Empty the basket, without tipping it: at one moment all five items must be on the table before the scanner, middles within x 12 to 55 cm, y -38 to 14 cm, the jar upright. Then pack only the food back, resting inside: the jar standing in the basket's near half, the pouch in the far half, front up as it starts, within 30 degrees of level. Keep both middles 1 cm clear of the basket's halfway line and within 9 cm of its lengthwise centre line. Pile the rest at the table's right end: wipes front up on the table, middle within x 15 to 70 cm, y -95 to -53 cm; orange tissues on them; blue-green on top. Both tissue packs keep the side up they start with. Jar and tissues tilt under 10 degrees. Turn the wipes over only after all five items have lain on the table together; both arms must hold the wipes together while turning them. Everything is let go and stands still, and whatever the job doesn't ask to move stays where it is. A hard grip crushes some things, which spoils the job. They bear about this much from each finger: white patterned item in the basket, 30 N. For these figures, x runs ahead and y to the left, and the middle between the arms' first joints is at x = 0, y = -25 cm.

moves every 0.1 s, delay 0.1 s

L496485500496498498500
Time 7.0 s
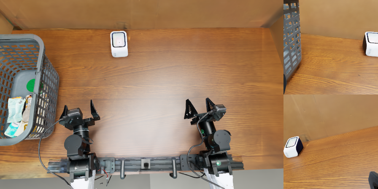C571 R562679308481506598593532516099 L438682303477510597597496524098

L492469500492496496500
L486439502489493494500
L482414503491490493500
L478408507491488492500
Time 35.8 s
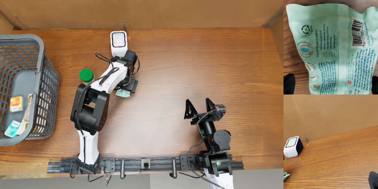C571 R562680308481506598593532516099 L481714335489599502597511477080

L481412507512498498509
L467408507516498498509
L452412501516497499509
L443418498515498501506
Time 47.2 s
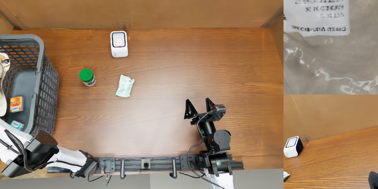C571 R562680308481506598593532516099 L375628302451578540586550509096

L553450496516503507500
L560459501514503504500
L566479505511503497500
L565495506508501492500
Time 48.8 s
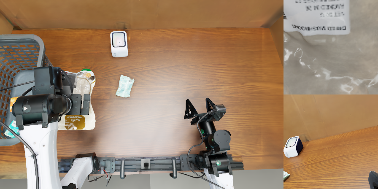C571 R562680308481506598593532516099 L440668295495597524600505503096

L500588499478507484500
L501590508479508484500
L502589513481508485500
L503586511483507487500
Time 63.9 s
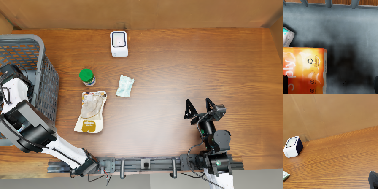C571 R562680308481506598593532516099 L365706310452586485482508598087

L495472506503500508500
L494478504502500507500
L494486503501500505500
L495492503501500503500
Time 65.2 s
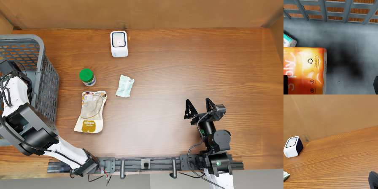C571 R562680308481506598593532516099 L364700311446583487482504598084

L500500500500500500495
L500500500500500500495
L500500500500500500495
L500500500500500500495
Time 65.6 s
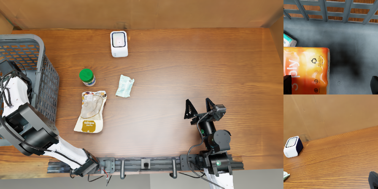C571 R562680308481506598593532516099 L364700311446583487482504598077

L500500500500500500495
L500500500500500500495
L500500500500500500495
L500500500500500500495
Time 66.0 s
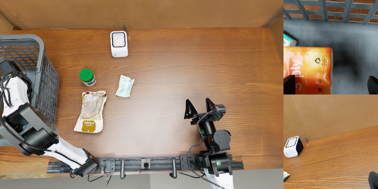C571 R562680308481506598593532516099 L364700311446583487482504598070

L500500500500500500495
L500500500500500500495
L500500500500500500495
L500500500500500500495
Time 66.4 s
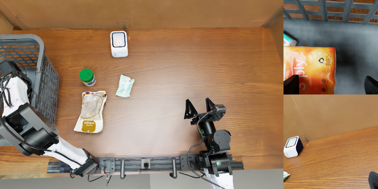C571 R562680308481506598593532516099 L364700311446583487482504598064

L500500500500500500495
L500500500500500500495
L500500500500500500495
L500500500500500500495
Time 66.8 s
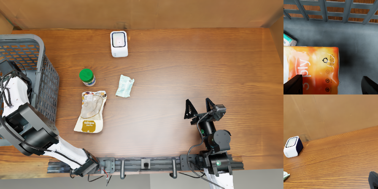C571 R562680308481506598593532516099 L364700311446583487482504598057

L500500500500500500495
L500500500500500500495
L500500500500500500495
L500500500500500500495
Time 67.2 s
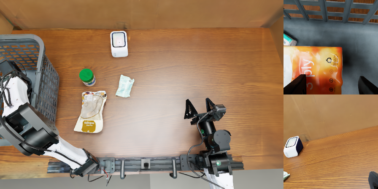C571 R562680308481506598593532516099 L364700311446583487482504598050

L500500500500500500495
L500500500500500500495
L500500500500500500495
L500500500500500500495
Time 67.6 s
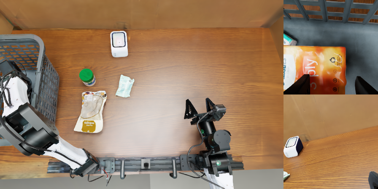C571 R562680308481506598593532516099 L364700311446583487482504598043

L500500500500500500495
L500500500500500500495
L500500500500500500495
L500500500500500500495
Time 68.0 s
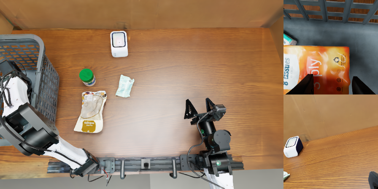C571 R562680308481506598593532516099 L364700311446583487482504598036

L500500500500500500495
hold
hold
hold
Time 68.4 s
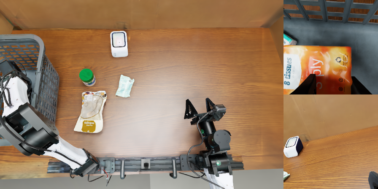C571 R562680308481506598593532516099 L363699311446583486482504598033

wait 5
L497486502
L493472503500501500500
L493452505501505501500
L495441505500510500500
L507432506500519501500
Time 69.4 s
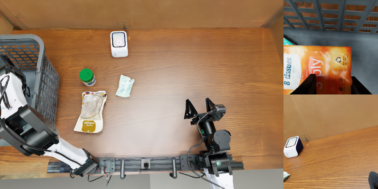C571 R562680308481506598593532516099 L362686313445583488485504599033

L515428507501527502500
L526433506499533501500
L532438507498537501500
L538448510496540501500
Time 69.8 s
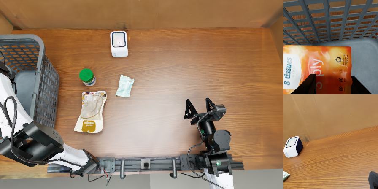C571 R562680308481506598593532516099 L367659313439579507511500599033

L541454512495541501500
L545461513495542500500
L547466514496542501500
L551475514496542501500
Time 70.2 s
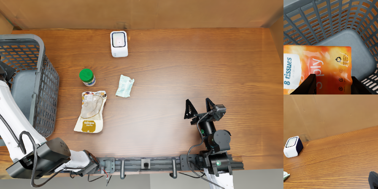C571 R562680308481506598593532516099 L380642315443577528548503588033

L555481514496542501500
L558490513495541500500
L560495513496541500500
L562502513496541500500
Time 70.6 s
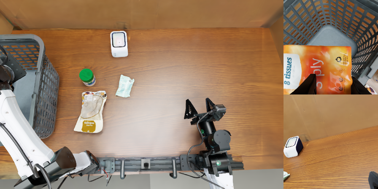C571 R562680308481506598593532516099 L397634317455576547578508562033

L565509512495541500500
L566522511492541499500
L566531511491541498500
L565537510490540498500
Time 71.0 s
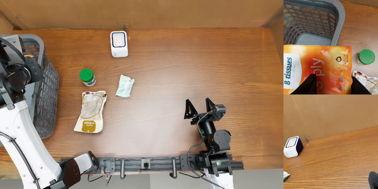C571 R562680308481506598593532516099 L419634320476576561597512522033

L566538510491540498500
L565540509492540498500
L564542507492540498500
L563546505492539498500
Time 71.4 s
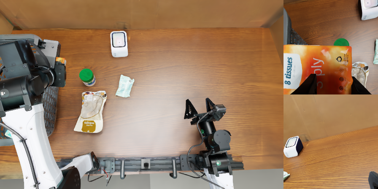C571 R562680308481506598593532516099 L436641322497579561598514487033

L563547504493539498500
L563549501493539498500
L563550499492540498500
L563551497492540498500
